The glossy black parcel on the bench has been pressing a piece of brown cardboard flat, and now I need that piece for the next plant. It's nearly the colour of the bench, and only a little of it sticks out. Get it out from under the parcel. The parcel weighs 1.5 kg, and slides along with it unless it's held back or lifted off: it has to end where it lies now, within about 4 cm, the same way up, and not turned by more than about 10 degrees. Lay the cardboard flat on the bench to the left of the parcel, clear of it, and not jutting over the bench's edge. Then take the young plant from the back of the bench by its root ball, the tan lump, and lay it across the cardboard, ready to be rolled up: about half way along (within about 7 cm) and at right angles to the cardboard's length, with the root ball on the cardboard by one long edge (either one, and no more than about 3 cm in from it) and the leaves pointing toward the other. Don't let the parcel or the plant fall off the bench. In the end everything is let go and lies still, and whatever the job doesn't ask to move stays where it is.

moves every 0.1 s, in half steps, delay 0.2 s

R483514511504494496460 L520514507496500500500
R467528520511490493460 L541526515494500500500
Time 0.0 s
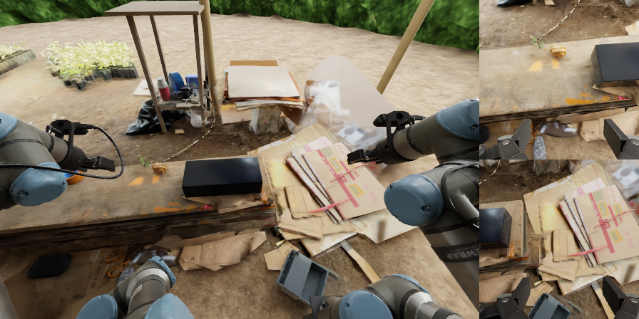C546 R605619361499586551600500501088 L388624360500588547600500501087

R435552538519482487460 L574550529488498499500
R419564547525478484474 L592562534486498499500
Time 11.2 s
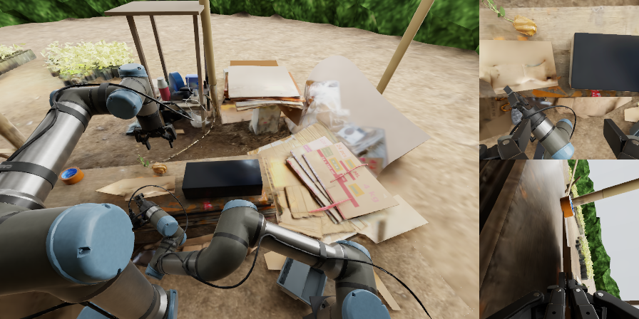C546 R370713389423523559497406534005 L422639401500600500599500511087

R504522502464500498511
R500518504462500497500
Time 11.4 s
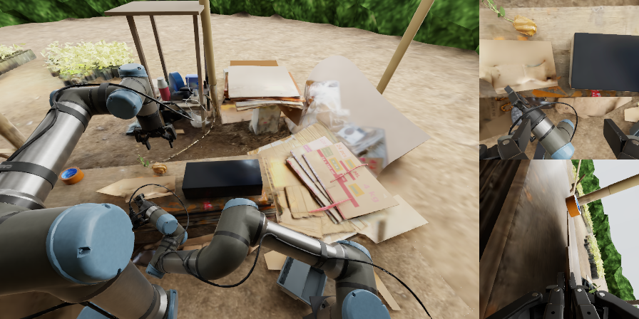C546 R370715389423529557497409542011 L422639401500600500599500511087

R500514506460500497515
R501506508462500497509
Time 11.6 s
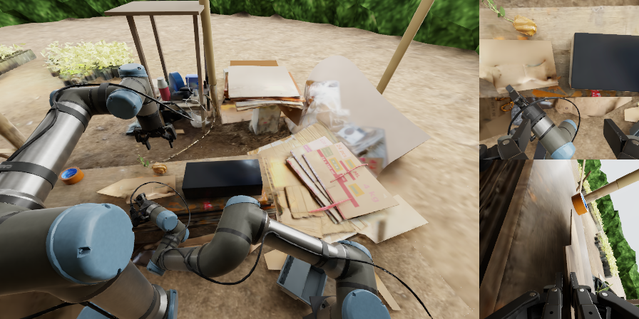C546 R370717389423536553496415552015 L422639401500600500599500511087

R501498510462502497517
R501494510462502497509
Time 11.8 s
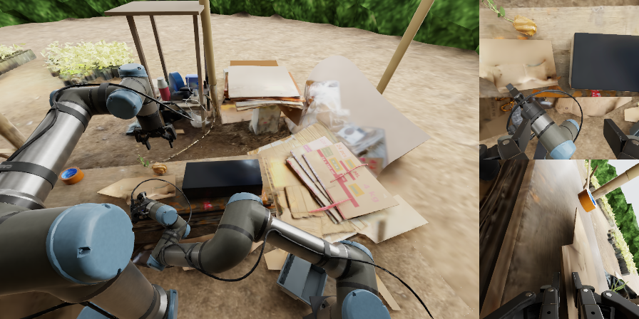C546 R370719389423543548495422562022 L422639401500600500599500511087

R500492506476500498518
R500492500490500501510
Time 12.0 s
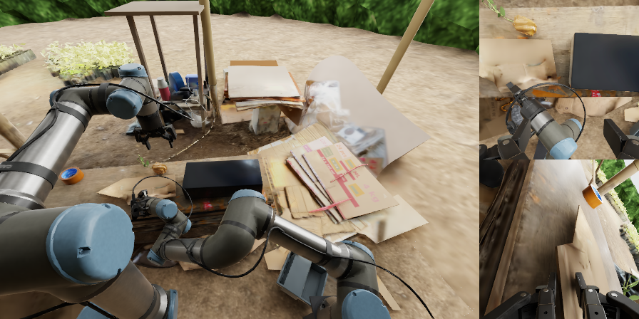C546 R370720390424549543494430571031 L422639401500600500599500511087

R500494498500500500509
R500494500
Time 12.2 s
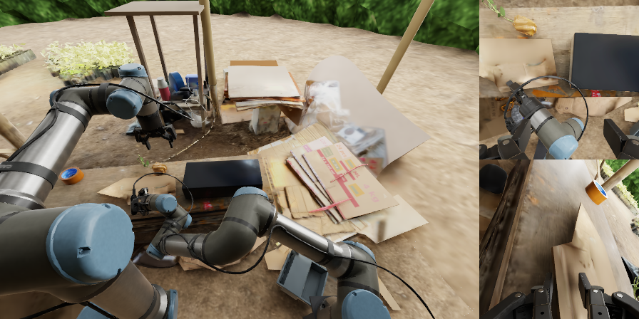C546 R370719390424553539494436576040 L422639401500600500599500511087

R500496500
R500496500
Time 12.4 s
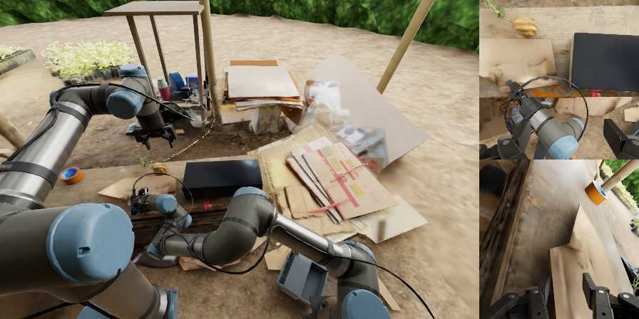C546 R370719390425553539494436576045 L422639401500600500599500511087

R500494500
R500494500
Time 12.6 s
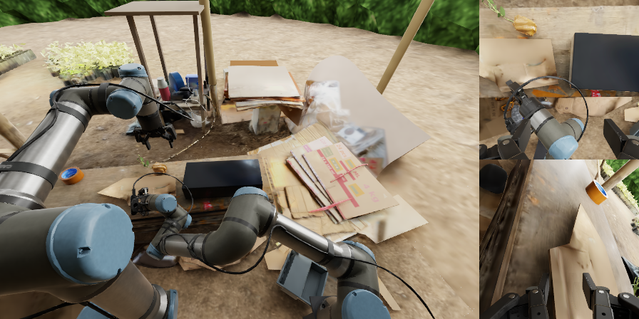C546 R370719390425553539494436576045 L422639401500600500599500511087

hold
hold
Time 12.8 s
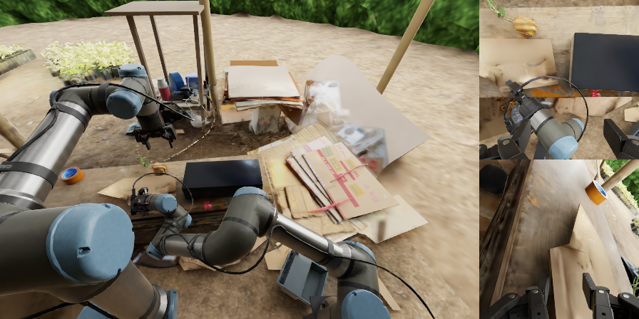C546 R370719390425553539494436576045 L422639401500600500599500511087

hold
hold
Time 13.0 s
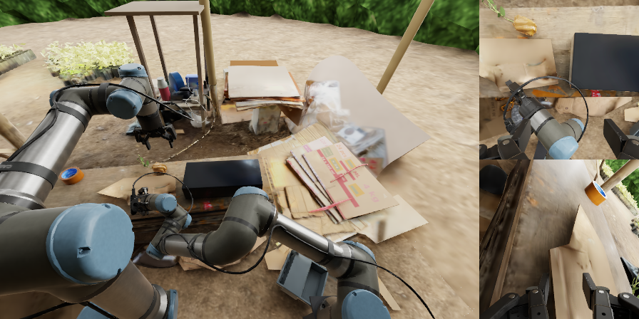C546 R370719390425553539494436576045 L422639401500600500599500511087

R501500484 L487516517500490500500
R504498468 L474532532500480500500
R509486453 L450560559500460500500
R513474451 L439574574500450500500
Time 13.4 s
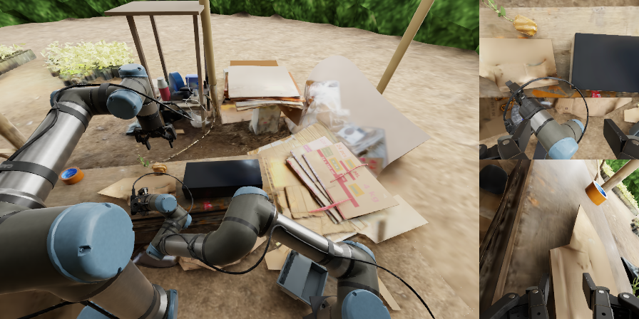C546 R370719389425553539494436576045 L421640403500600500599500514087

R527444458 L428592587500440500500
R538420467 L426594591500440500500
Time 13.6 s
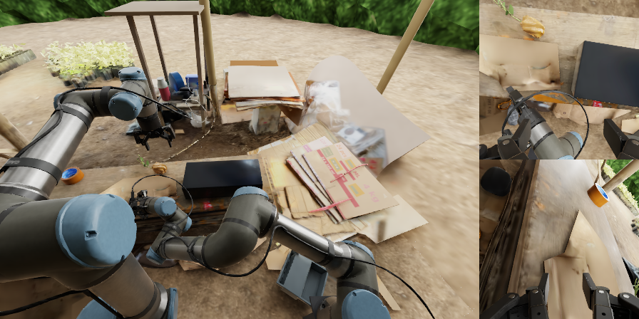C546 R371718385425553539494436576045 L417645408500600500596500526087

R562404472 L423594593500438500500
R576408471 L421594595500438500500
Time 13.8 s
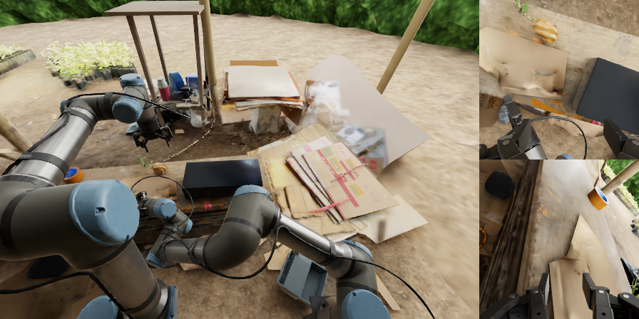C546 R374713381425553539494436576045 L410654416500600500590500544087

R600420471 L423594593500438500500
R614428472 L421596593500438500500
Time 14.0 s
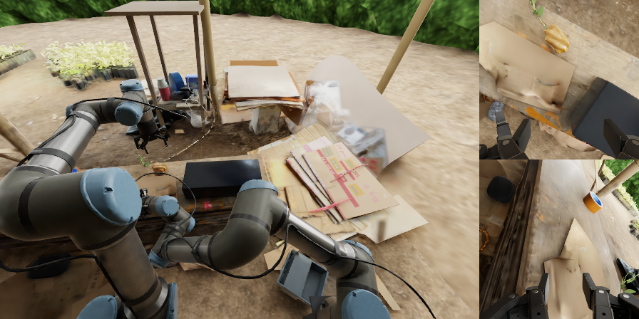C546 R380704378425553539494436576045 L404662424500600500580500560087

R624438472 L430600583500440500500
R626438475 L437602576500442500500
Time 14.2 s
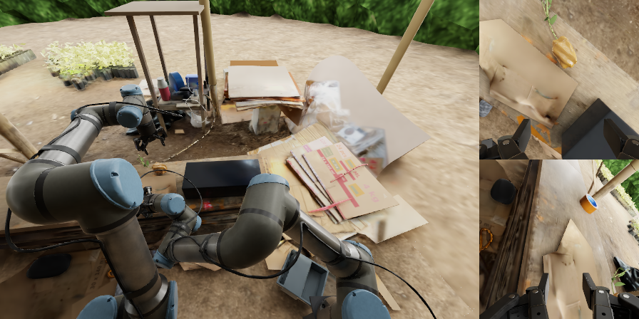C546 R389697376425553539494436576045 L397671433500600500567500574087

R626440473 L454606557500462500500
R628438473 L461606547500480500500
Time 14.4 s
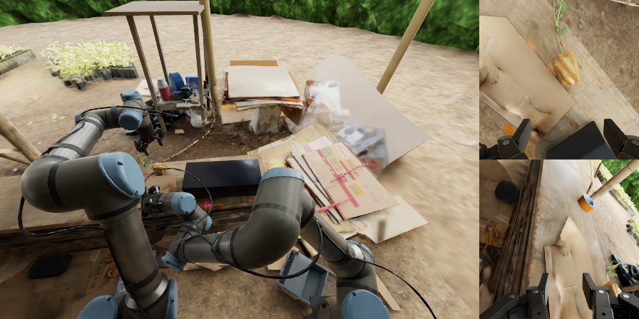C546 R400692373425553539494436576045 L390680440500600500552500586087

R626440473 L474606530
R626440475 L481606521
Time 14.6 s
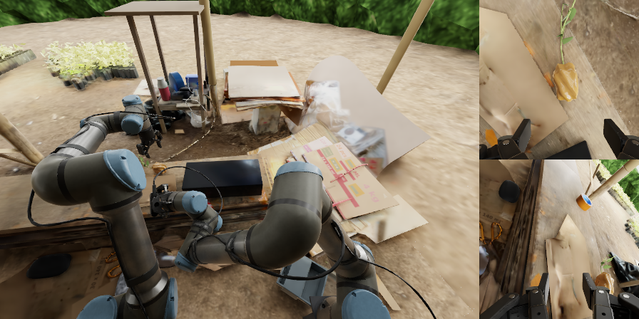C546 R411686370425553539494436576045 L386689446500600500541500591087

R616444476 L489586511
R608448479 L491570507
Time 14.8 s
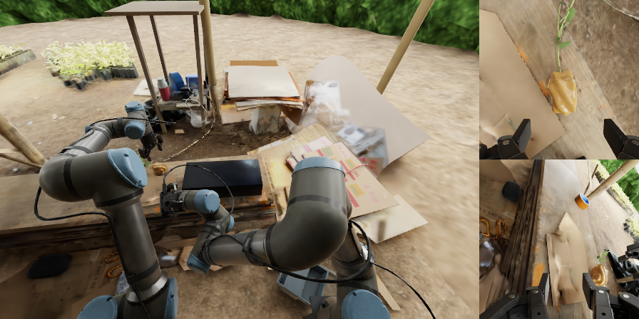C546 R423681368425553539494436576045 L384698448500600500540500592087

R579462483 L494536502
R561472488 L496518500
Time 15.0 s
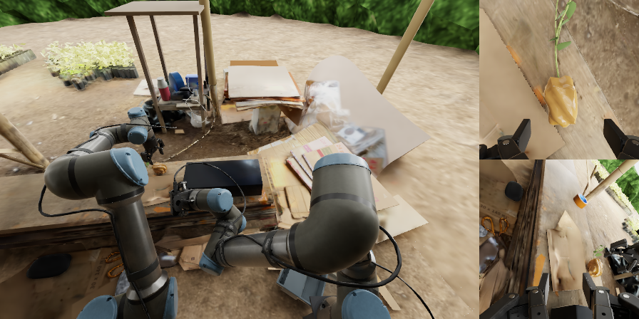C546 R433676366425553539494436576045 L383706450500600500540500592087

R528488494
R512496499
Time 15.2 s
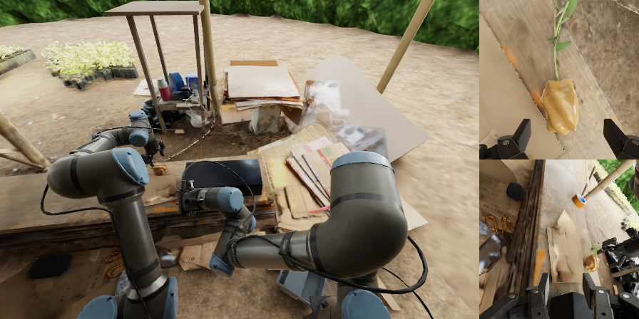C546 R440672364424553539494436576045 L383709450500600500540500592087

hold
hold
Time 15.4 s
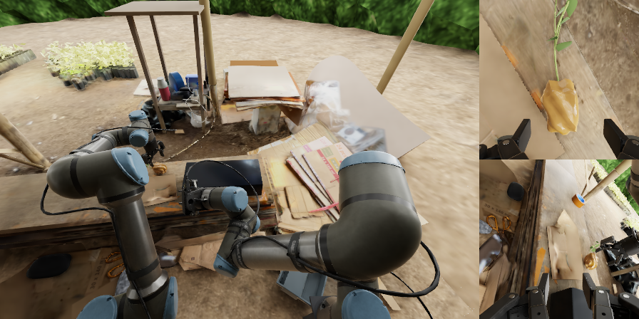C546 R443671363424553539494435576045 L383709450500600500540500592087

L498518498
L498536496
L496552494
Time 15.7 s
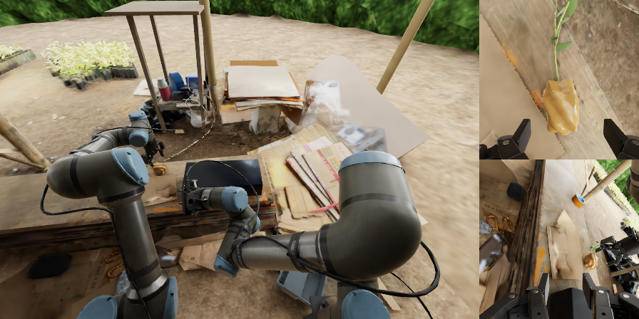C546 R443671363424553539494435576045 L383709450500600500540500592087

L496556494
L496552494
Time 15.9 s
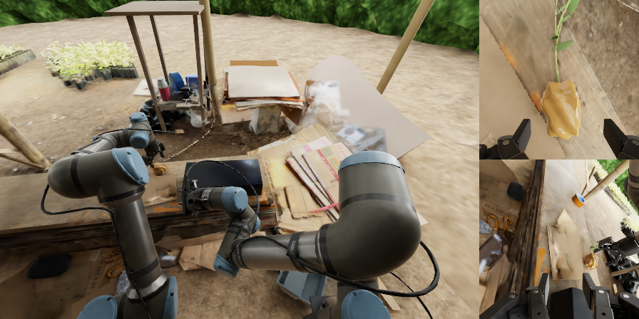C546 R443671363425553539494436576045 L383713449500600500540500592087

L498546494
L498528496500500500460
